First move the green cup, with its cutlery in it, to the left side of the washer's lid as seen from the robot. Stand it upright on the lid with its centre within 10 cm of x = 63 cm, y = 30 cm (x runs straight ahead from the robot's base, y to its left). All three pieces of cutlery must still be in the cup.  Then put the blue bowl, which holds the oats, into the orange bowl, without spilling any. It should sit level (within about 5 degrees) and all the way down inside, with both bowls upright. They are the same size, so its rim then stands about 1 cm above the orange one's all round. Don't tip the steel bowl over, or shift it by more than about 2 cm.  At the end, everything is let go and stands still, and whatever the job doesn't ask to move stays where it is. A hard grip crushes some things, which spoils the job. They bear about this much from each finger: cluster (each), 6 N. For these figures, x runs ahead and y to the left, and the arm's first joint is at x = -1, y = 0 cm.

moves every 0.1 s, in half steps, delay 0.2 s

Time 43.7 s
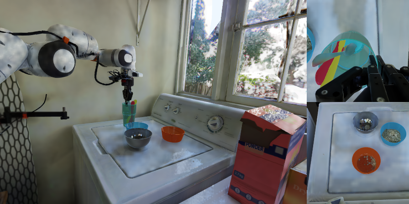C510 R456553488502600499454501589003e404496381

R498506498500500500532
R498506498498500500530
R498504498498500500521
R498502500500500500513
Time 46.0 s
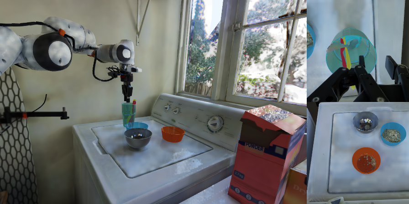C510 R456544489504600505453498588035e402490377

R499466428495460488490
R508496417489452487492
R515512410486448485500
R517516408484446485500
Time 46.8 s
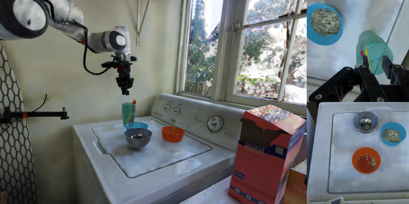C510 R456533471511599505424505565025e396470360

R510518423486444483500
R511536427488444483500
R513550430488444483500
R511542447491458487500
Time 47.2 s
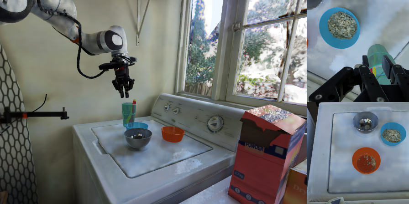C510 R457536460516599502411514543025e392464351

R510550457491462489500
R511554469493464489500
R514558475493464487500
R515544484495472488500
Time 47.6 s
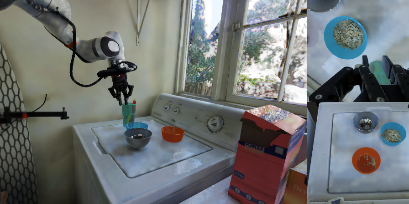C510 R458545451519598501404519523025e390461345

R515534488495476488500
R516524494497478490500
R516518496497478490500
R518516498497480490500
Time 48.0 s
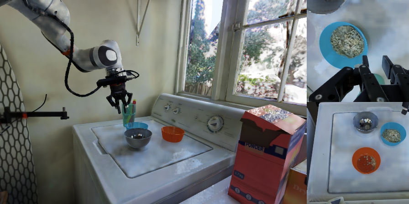C510 R458555447522598500403522510025e389460344

R518510500497484490500
R518506502499486492500
R517498506499488492500
R519496508499488492500
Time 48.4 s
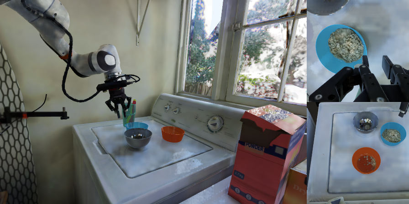C510 R457559445524597501403524503025e389460343

R519498508499488492500
R519500508499488492500
R519498508499488492500
R519494510499490494500
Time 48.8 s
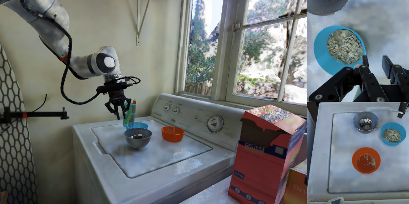C510 R457562444524597501403524500025e389460343

R519488512499492494500
R519484512499494494500
R520484514501494494500
R520484514501494494500
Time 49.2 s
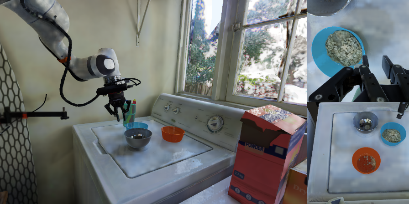C510 R457563444525597501403525498025e389460343

R517486512499496494500
R513490511
R509494511
R505498508
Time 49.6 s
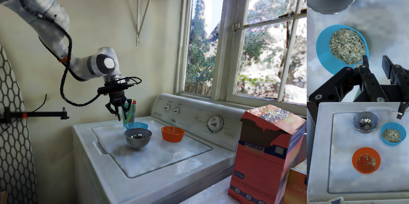C510 R459562444527596502404527496025e389460343

R503502506
R502506502
R502506502
R500506500
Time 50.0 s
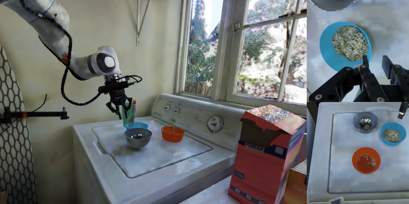C510 R460560445528596503404528496025e389460343

hold
hold
hold
hold
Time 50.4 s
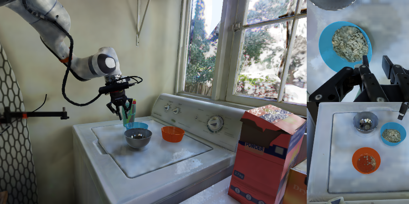C510 R460561446527596502404528496025e390460344

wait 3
R504514500
R508528499
R508530499
R510536501
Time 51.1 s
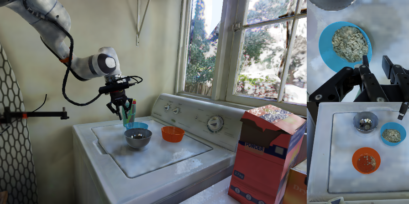C510 R460562446527596501404527495025e390460344

R512534503
R513532507
R513530507
R513528507
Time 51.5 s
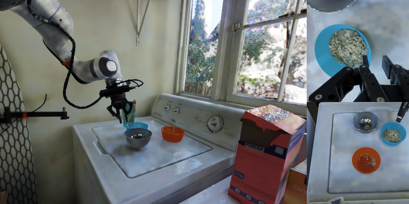C510 R461566445527596499404527495025e391461346

R511520505
R511520505
R511520505
R511520505
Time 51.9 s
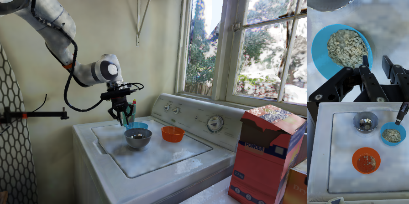C510 R461569445527596499404526495025e393462347

R510516503506500497476
R508512503506500497476
R506508503506500497479
R506506501506500497487
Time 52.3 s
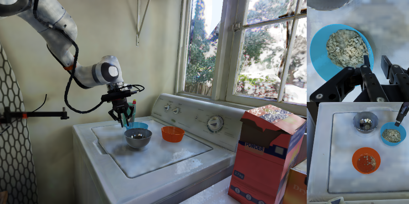C510 R462571445527596499404527495017e393463348

R506506501
R504506500
R500506498
R498506496
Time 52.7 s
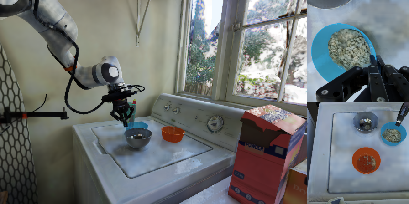C510 R463571446528596500404528495002e393463348

R496506496
R495506494
R495506494
R495506494
R495506494
R495506494
R495506494
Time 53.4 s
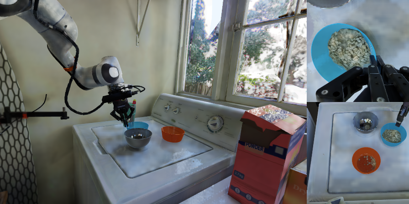C510 R464571446528596502404528495002e393463348

R495506494
R495506494
R495506494
R495506494
R495506494
R495488494
R495470494
R503434494
R509398491
R537398486
R558412482497500506498
R576436478497498508498
R586464479495498511498
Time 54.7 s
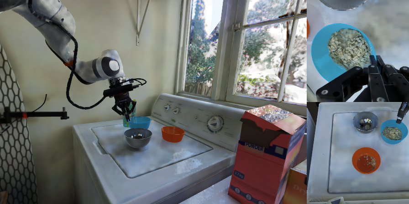C510 R467562446530595502405530497002e392462345

R589480485495496511498
R590492491497496510498
R564496502497496510498
R565496504497496510498
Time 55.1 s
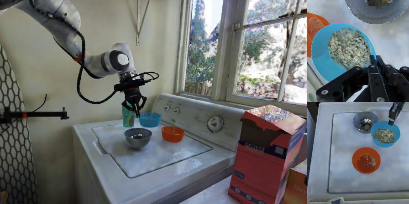C510 R481556441530596502405530498002e395462345

R569494503497496510498
R575492503497496510498
R563492504499496508498
R557494504499496508498
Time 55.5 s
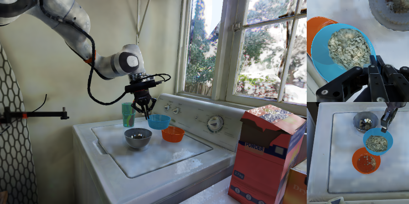C510 R492557439528596501404528498002e400465348

R547494505499494510498
R539492508499494510498
R535490509499496510498
R529490509499496508498
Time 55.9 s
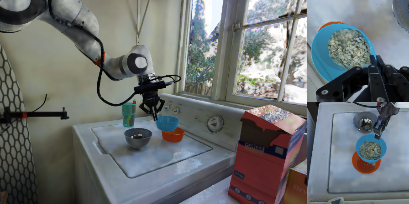C510 R501558437528596501404528498002e404468350

R521490510499496508498
R511490511499496508498
R509490509499496510498
R509490509499494510498
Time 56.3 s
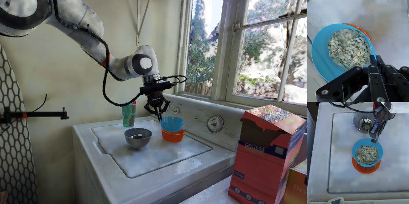C510 R507558436528596501404528498002e407470351

R513490507499494508498
R513492507499494508498
R507492507499496508498
R501492508499496508498
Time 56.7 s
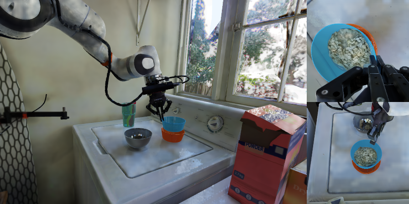C510 R509558436528596501404528497002e408471352

R497490510501496510498
R495488511501496510498
R495488509501496508498
R495488509499496508498
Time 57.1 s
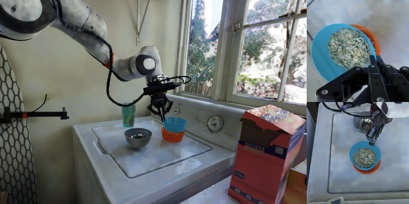C510 R510558436528596501404528497002e409471352

R495492509499496506498
R497496506
R499500506
R498502504
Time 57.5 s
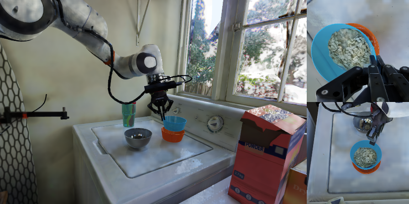C510 R510557437525597501403525496002e410472353

hold
hold
hold
hold
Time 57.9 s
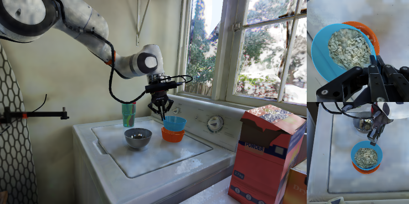C510 R510557437524597501403524495002e410472353

hold
R498498496
R498498496
R498498496
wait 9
R498502498
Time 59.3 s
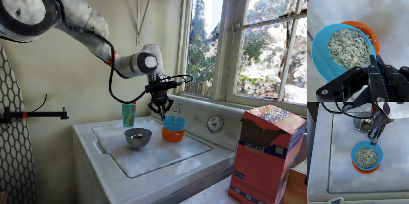C510 R510556437524597501403524495002e410472353

hold
hold
hold
hold
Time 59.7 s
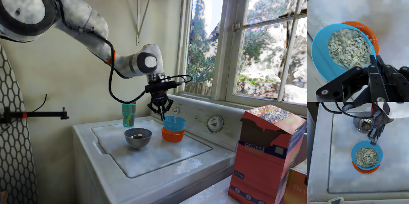C510 R509557437524597501403524495002e410472353

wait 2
R500514500
R498530502500500498498
R498542502
R503548506
R507546505
R511538507501500494498
R513534509501500494498
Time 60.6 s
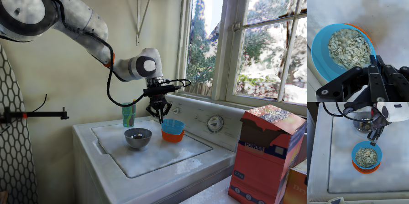C510 R508562436523597500403523495002e410472353

R515530511
R515528511
R515524513
R517524512
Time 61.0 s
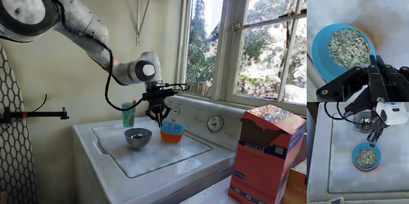C510 R507566436523597500403523496002e410472353

R517526512
R517524512
R517520510502498496523
R517514510502498496523
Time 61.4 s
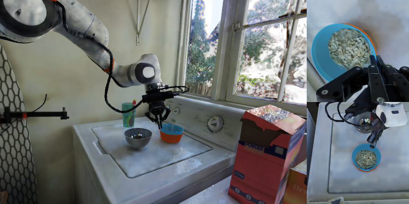C510 R507568436523597500403523496002e410473354

R515514511502498496520
R517514510502498496512
R517514510
R515512509
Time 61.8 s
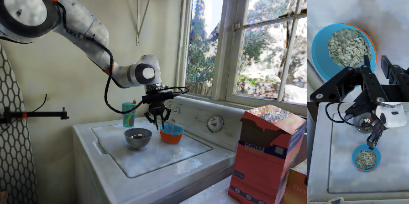C510 R507568436523597501403523496023e411473354

R513508505
R509502505
R506496503
R504494504
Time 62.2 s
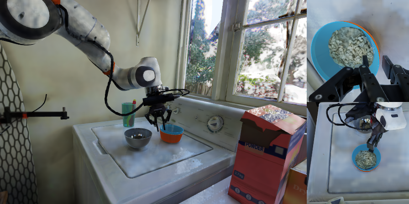C510 R508570437525597501403525495025e411474354

R504494502
R502498502
hold
hold
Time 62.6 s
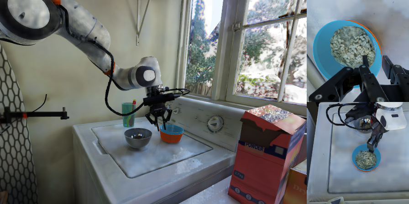C510 R509570437525597502403525495025e411474355

hold
hold
hold
hold
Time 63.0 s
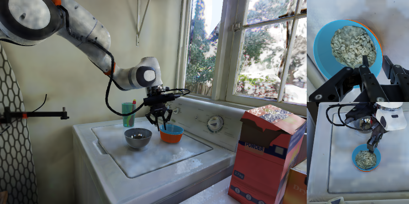C510 R509570438525597502403525495025e411474355

hold
R494482499
R488464497
R478428496498500500540
R469396493498502500540
R463382492498502500540
R461384488500502500540
R469420487500502502540
